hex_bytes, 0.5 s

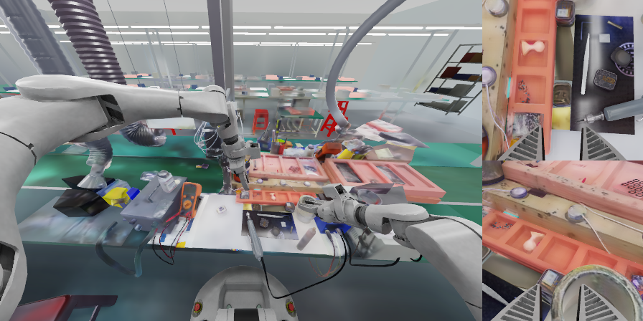R 300 542 381, -29 70 65, 91 0 41, 37. L 30 470 435, 26 97 -1, -2 0 -100, 37. Base. Camera 655, 0 60 80, 100 -1 0

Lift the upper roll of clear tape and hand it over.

79C7E58E2818808801B4A800800800800800800AE1800800800
